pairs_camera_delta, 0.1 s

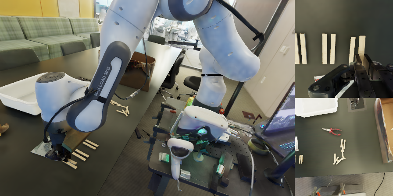R -318 235 562, -16 86 48, -33 42 -85, 9. Camera 599, 16 -85 -51

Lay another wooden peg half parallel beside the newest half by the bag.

position x=-17 y=+21 z=+11 rotation rx=+1.1 ry=+2.9 rz=+2.3 grip=-9
